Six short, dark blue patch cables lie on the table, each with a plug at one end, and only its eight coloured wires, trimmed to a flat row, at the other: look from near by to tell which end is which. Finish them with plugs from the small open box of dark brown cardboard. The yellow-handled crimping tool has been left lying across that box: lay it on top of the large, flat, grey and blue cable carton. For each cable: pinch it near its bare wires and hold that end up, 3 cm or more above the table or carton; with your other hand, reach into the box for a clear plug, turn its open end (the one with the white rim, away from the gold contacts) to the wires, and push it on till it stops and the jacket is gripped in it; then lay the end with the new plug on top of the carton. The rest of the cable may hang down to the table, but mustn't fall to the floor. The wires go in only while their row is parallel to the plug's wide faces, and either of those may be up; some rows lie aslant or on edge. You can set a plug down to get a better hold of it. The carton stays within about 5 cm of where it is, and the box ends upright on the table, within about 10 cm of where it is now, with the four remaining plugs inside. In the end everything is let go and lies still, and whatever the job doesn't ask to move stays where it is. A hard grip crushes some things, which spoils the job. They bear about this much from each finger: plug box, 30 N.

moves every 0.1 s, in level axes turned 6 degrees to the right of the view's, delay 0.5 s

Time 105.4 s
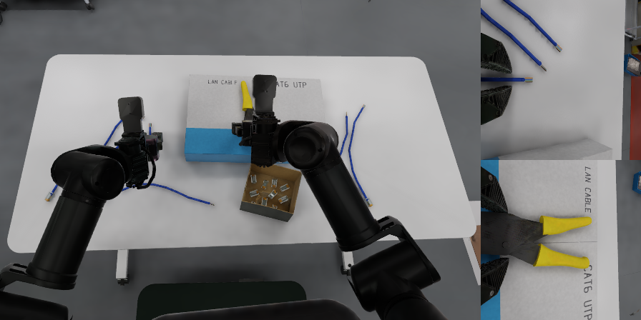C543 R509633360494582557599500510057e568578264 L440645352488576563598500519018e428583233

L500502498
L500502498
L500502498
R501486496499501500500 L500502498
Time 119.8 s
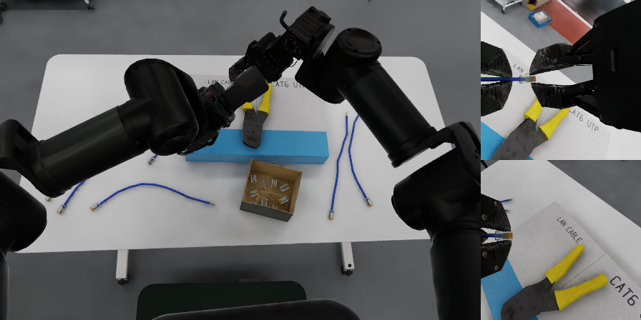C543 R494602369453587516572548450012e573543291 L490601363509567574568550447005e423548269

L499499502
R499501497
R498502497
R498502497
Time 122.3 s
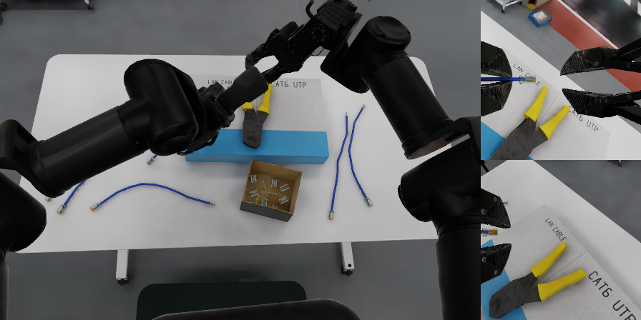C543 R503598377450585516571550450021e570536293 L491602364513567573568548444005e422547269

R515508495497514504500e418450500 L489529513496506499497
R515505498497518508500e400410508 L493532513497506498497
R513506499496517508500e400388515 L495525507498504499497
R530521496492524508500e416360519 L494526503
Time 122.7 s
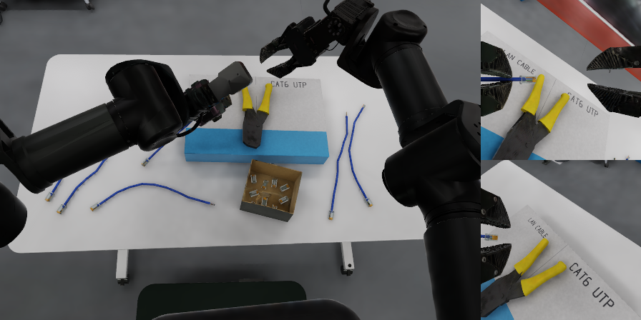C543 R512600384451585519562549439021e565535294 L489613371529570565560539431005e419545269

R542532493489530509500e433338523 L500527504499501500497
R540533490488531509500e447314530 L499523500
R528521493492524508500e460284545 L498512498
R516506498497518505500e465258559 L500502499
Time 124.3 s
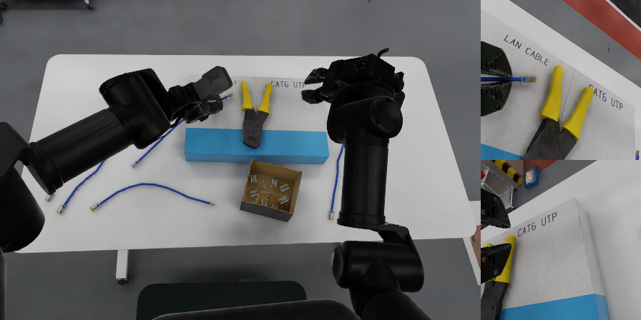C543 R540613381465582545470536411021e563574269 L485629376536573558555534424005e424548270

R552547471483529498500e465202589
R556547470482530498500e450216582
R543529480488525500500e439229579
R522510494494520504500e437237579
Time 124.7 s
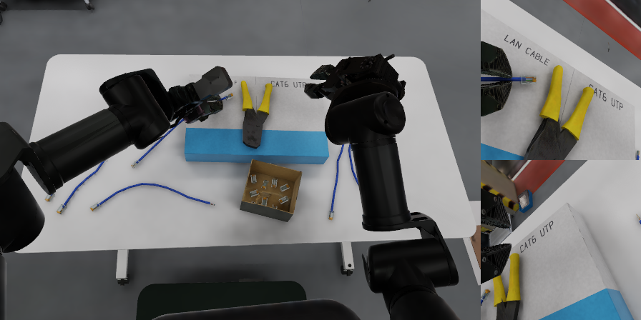C543 R539607387463576554451534420021e577571270 L485629376536573558555534424005e424548270

R516508498496519505500e445238579
R517510498496519505500e457239579
R517512497495519505500e470240578
R518513497495519506500e483243578
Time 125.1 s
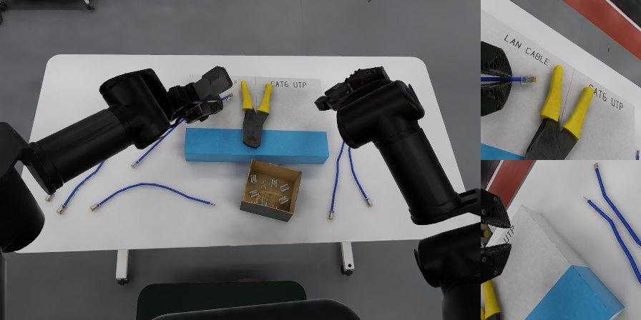C543 R555620380482585550425521437021e589564274 L485629376536573558555534424005e424548270

R517513497496519506500e495247577
R518516497496518505500e507253576
R515518496496515505500e517258576
R511514497497512504500e526261575
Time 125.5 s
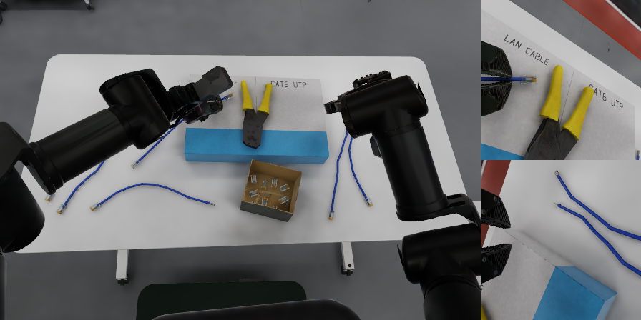C543 R563624379490587549410513459021e583566274 L485629376536573558555534424005e424548270

R509510499498509503500e533265574
R507509500498507503500e538268574
R507508499498506502500e542272573
R505506499499505501500e545276571
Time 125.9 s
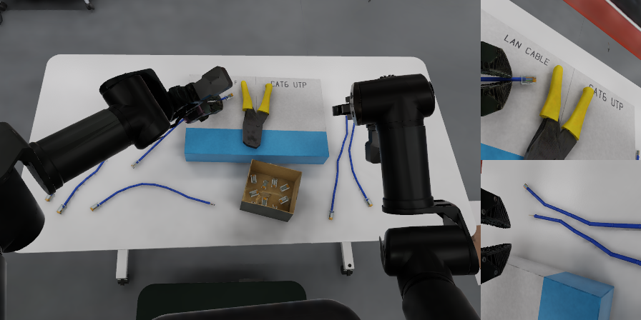C543 R571630378497589546402505482021e576567275 L485629376536573558555534424005e424548270

R504506500499504501500e547279570
R504506500499504502500e550282570
R504505500499504502500e552285569
R504505500499504501500e553288568
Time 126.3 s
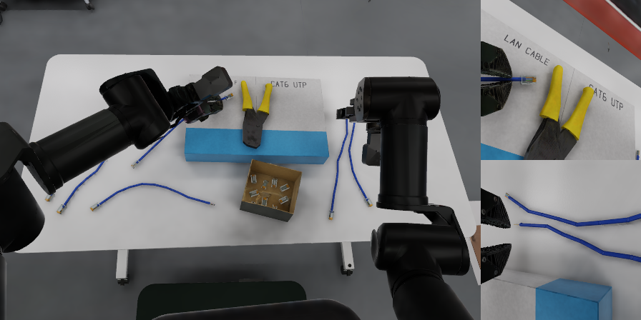C543 R574634377499590543400502493021e573567276 L485629376536573558555534424005e424548270

R502503500e554289567
Re555290566
Re556290566
Re556290565
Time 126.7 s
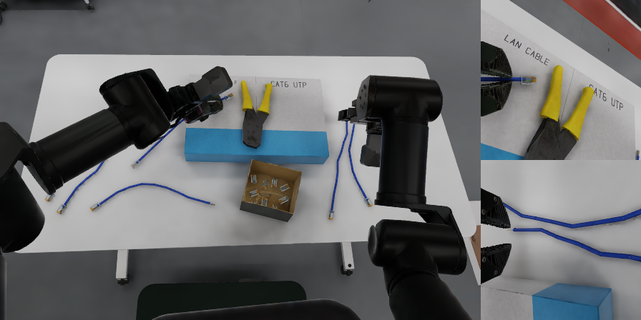C543 R576636377500591542400501499021e572566277 L485629376536573558555534424005e424548270

R500503500
R500506501
R500507500
R500507500
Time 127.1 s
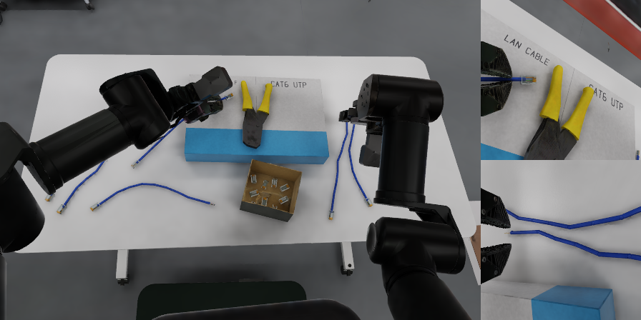C543 R577637377501591542400500501021e572566277 L485629376536573558555534424005e424548270

R500507500e489500501
R500507500500499500500e487500501
R496507500
R499507501
R501506500499499500500
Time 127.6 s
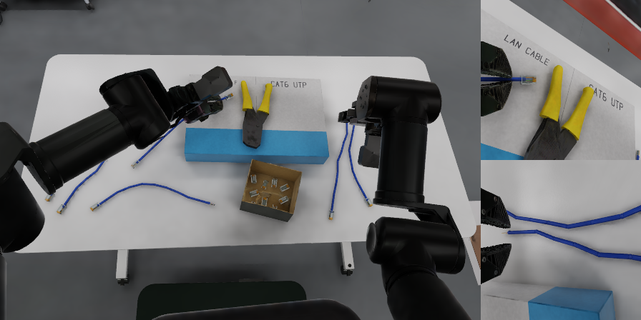C543 R577639377500591542400500501021e571566277 L485629376536573558555534424005e424548270

R501506500
R502506501e493498502
R501506500e492499501
R497505499
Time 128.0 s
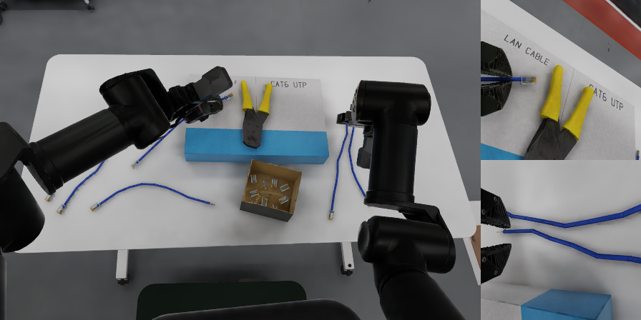C543 R577641378500591542400500500021e568566277 L485629376536573558555534424005e424548270

R500504500
R501504500
R501505500
R501504500
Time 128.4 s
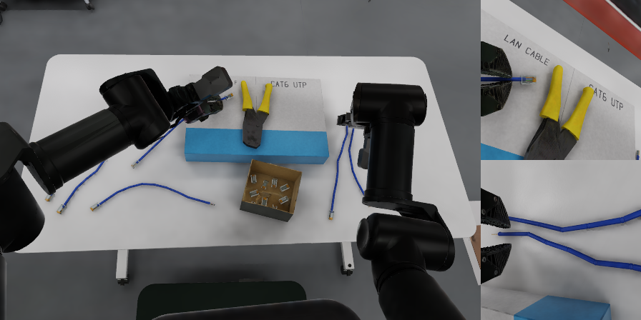C543 R577644378500591541400500499021e567565278 L485629376536573558555534424005e424548270

R500504500
R500504500
R500500500
R500500500
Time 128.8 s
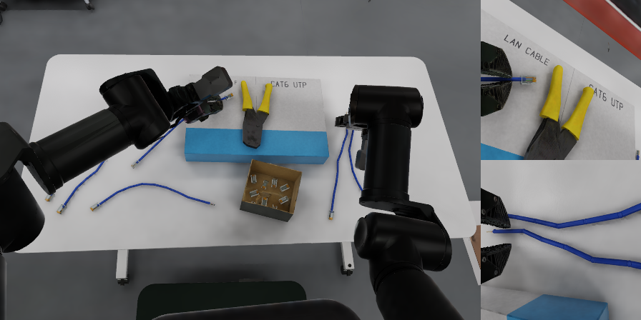C543 R577646378499591541400500499021e567565278 L485629376536573558555534424005e424548270

hold
hold
hold
hold
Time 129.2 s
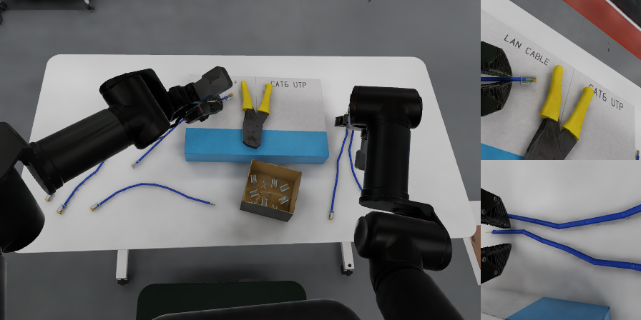C543 R577646378500591542400500499021e567565278 L485629376536573558555534424005e424548270

R501501498 L500500500500500500517
R502502497 L500500500500500500517
R504502497500499500479 L500500500500500500514
R506501498500499500479 L500500500500500500506
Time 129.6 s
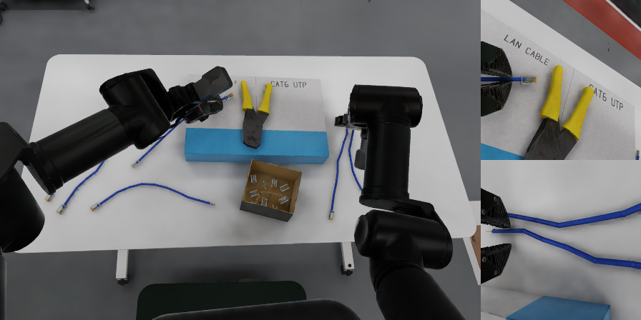C543 R577646379499591541400500499021e567565279 L485629376536573558555534424005e424548270

R504502498499500500486 L499486495
R500502498 L498472490499499500500
R499502498 L496463491
R499503498 L507474484496495499500
R500502498 L515488475492490500500
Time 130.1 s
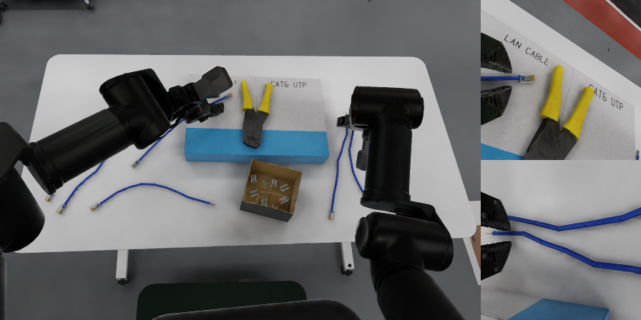C543 R579646378499591542400500498004e567565278 L485629376536573558555534424020e423547269

R500502498 L520493477493492500500
R500502498 L520495477493492499500
R500502498 L518499474491489500500
R500502498 L519498478493492499500
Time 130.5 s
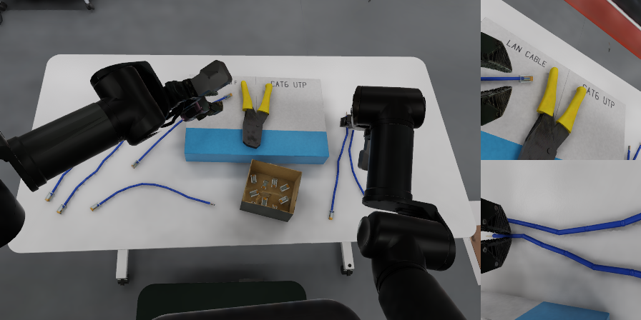C543 R579646378499591541400500498004e568565278 L484620371533575557558531425020e419544269

R496488496499496501497 L519497479493492499500e521515502
R492473494498493503497 L517500474490489500500e526517502
R497471501500494502497 L520500478491492498500
R497468503501494502496 L516500480492491499500
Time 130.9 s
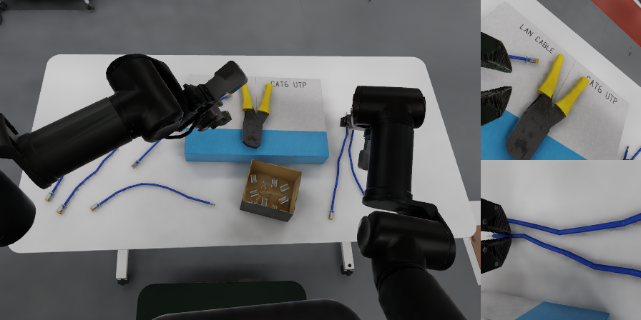C543 R579646378499591541400500498004e568565278 L492620360524582552569523431020e424546270

R492466498499491504497 L515500475491488500500
R495470501500492502496 L519501477492492499500e517504502
R494474499499491503497e509492504 L516502478491491499500e513499503
R483475494498488506496e511492504 L513501476491489502500
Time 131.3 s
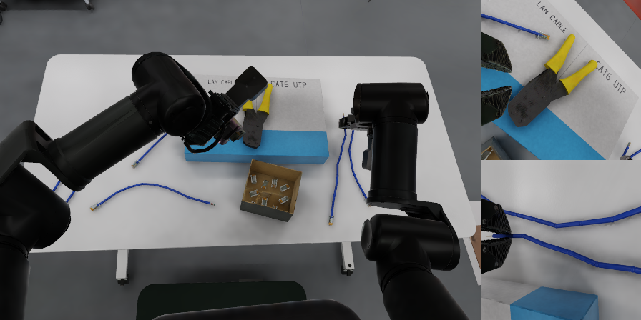C543 R576640376493592538400496492004e571565278 L500619350519587545576516437020e433551271

R489479497499490504497 L515501479492492500500
R489483496499489504497 L515503478492491499500
R485485493498487506497 L516503475491488500500e507499501
R488488495498489504497 L518505475491492499500e503495503
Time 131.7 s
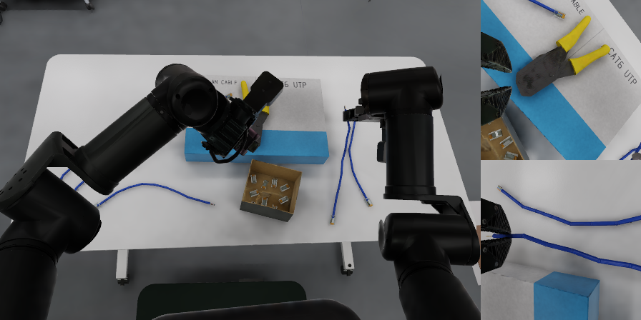C543 R572630373482592534403488480004e576562280 L505619341513592537585510447020e441555271

R489490495498490504497e501496503 L512507479493493502500
R485491493498489505497e499497502 L514510476493491502500
R484493493498489505497 L520513471492492500500
R482491492498487506497 L512508482495496500500e499496502
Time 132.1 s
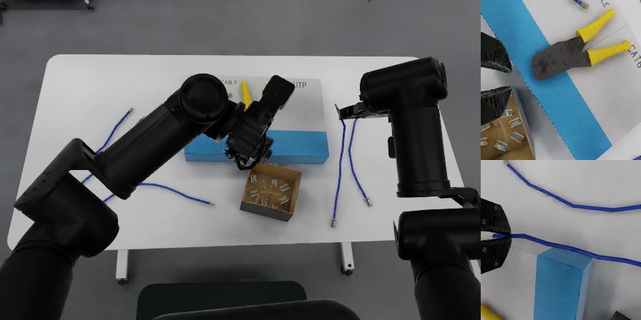C543 R565623370468591526409478465004e581559281 L514619330509596526592502460020e447556271

R479490489497484508497 L504503494e492487508
R487493494498490504496 L495499504
R490494495498492503496 L497500501
R486492493498490505496
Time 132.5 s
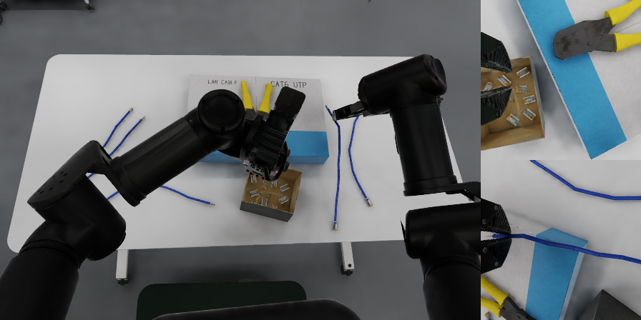C543 R559621366458589517417470454004e583557282 L519622321505598517596500470020e449557271

R486493493498489505497 Le492485508
R493495497499494503497 Le490481510
R494495498500495502497 L495499504
R491495497500494503497
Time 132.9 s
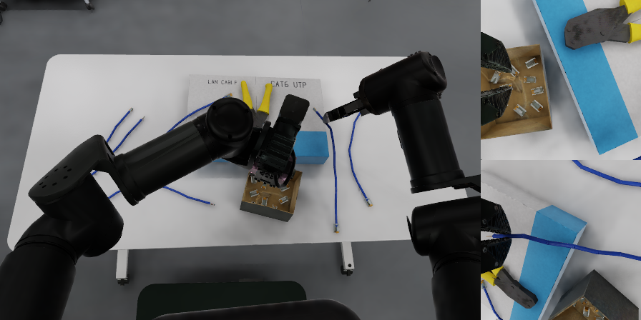C543 R552618362449586505428461443004e584554283 L521623320505599516596500471020e448554273

R492495497499494503497
R493496498499495502497 Le493480509
R493495498500495502496 Le492477510
R492495498500495502496 L495499503
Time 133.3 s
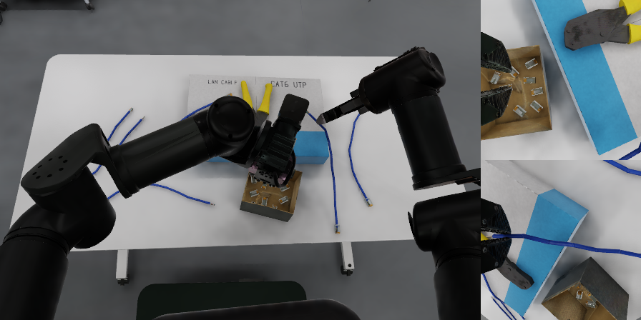C543 R548617360444583498437455437004e583552285 L520623320504599517596501471020e447551274

R494496498500495502497
R497496499500497501497 L501501498
R500497501 Le496486505
R500498502 Le497487505
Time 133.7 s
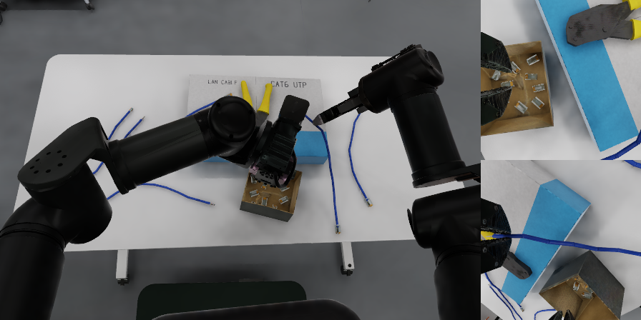C543 R545616358441580492443452433004e583551286 L520623320505599516596500471020e446549275

R499498501 L497500502
R498498501
R499498501
hold
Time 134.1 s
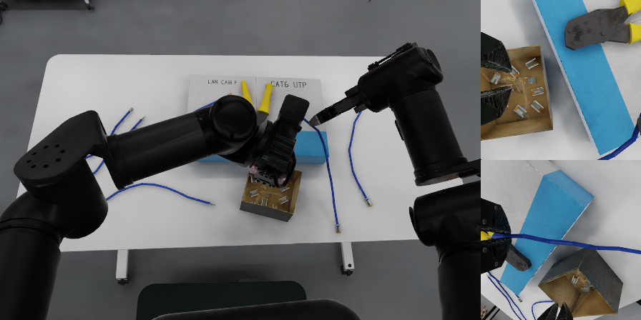C543 R543615357440579489447450432004e583550286 L521623319505599515596499471020e445546277

hold
hold
hold
hold
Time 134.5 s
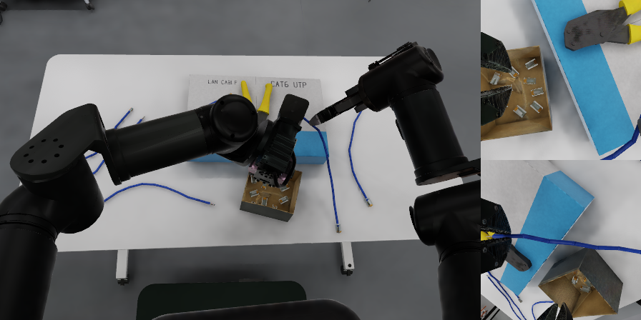C543 R543615357440579489447450432004e583549286 L520623320504599516596500471020e445544277

hold
L502514503
L503529505500501500500
L501524502
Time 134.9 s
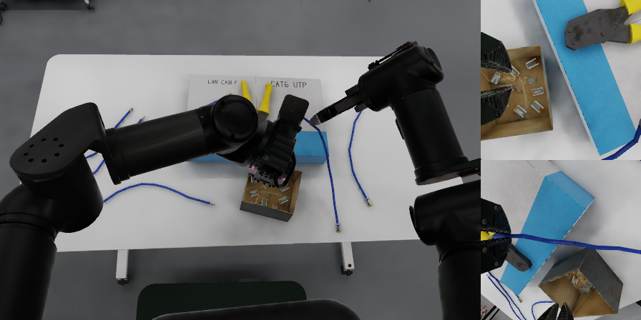C543 R543615358440579489447450431004e583549286 L520623320505599516596500471020e446544277

L500524501
L502530505
L500529502
L499521501
L500517502
L500517501
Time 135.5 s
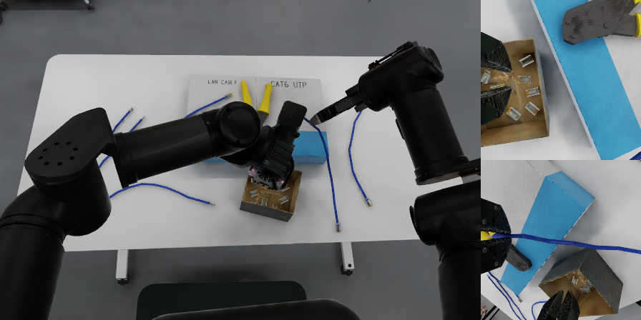C543 R543615358440579489447450431004e583549286 L522632322505598517596500471020e449546277

L500515500
L500508499500500500480
L500503499499500500480
L501501500500500500487
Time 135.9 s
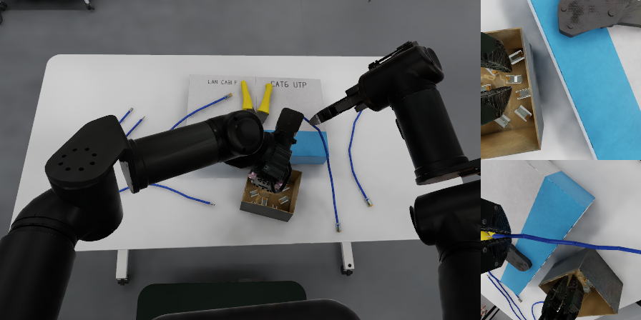C543 R543615358440579489447450431004e583549286 L522641323505599516596500471020e453548276

L500501500500500500489
L501501499500500500489
L501501499500500500489
hold
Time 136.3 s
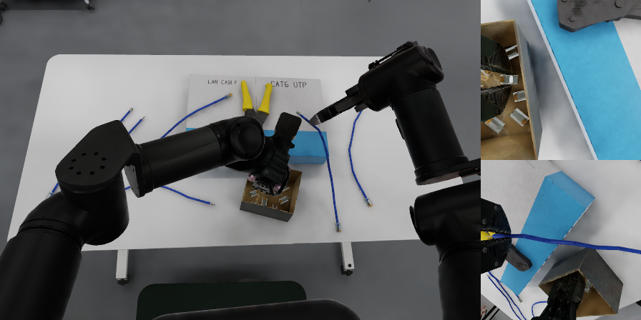C543 R543615358440579489447450431004e583549286 L522645323505599516596500471012e454549275

hold
L500486497
L499471495
L500468498
L501467499
L500465496
L500468498
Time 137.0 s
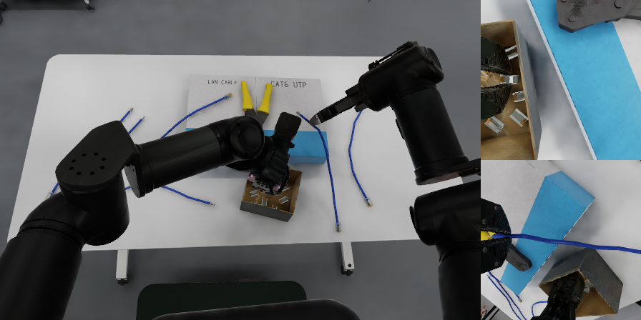C543 R543615358440579489447450431004e583549286 L521644322504599516596500471012e453549276

L500469503503504500490
L499468506506508502490
L501476513510512503490
R499500500499500501497 L502489517511514503490
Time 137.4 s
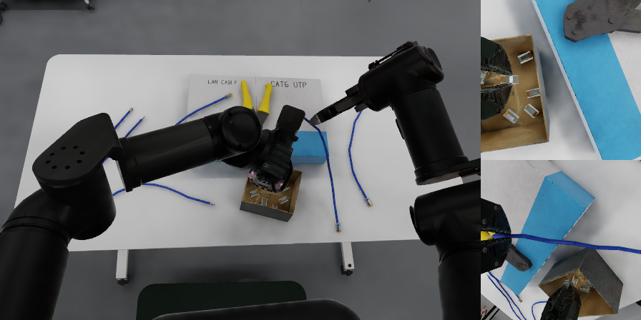C543 R543615358440579489447450431004e583549286 L521631320505599516596500471012e448546277

L501496517511515504490
R500500500 L501497517512515504490e501487504
L501497517512515504490
L500498517512515504490
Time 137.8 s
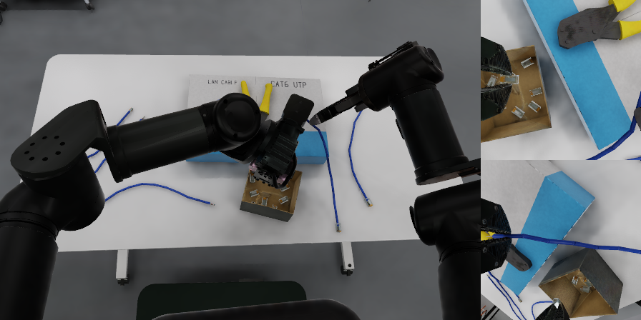C543 R543615358440579489447450431004e583549287 L521620323505597523592505461012e446541278

R499500500499500501497 L500498516511515504490
L500498515511515504490
R500500500499500501497 L500498517512515504490
L499499516511515505490
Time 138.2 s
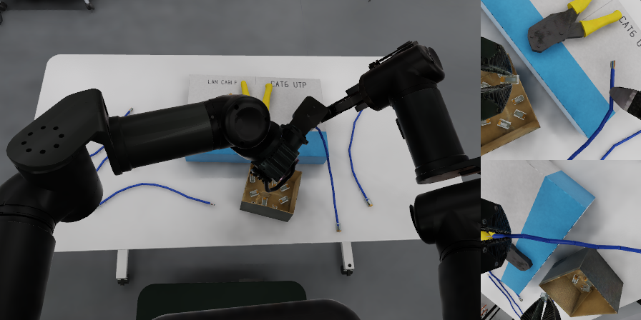C543 R543614358439579489447450432004e582548287 L521619330506592538582517445012e446537280

L499499516511515505490
R500499500499500501497 L499498516512515504490e491500499
L500498516512515504490e490501498
L501500514511515504490
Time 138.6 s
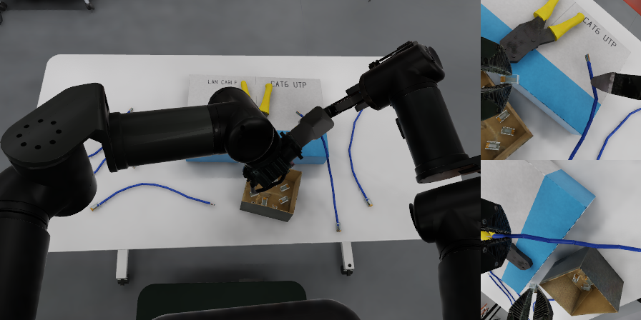C543 R543614358439578488448449432004e582548287 L522618338512585551567531433012e445534280

R499500500499500501497 L501500514511515504490
Re495493504 L498499516511515504490
R500500501498500501497 L498500516511515505490
L498499516511514505490e490500498
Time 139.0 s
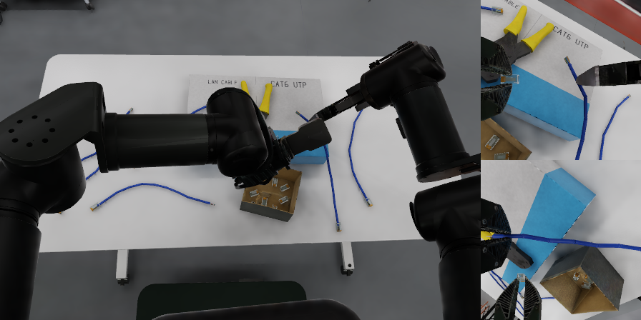C543 R543614358438578487448448432004e582547288 L522617345519576562549547427012e442533280

L499500515511514504490e490503497
L500501515511514503490
R500499500 L498502515511515504490
R500500500499500501497 L496500518511514505490
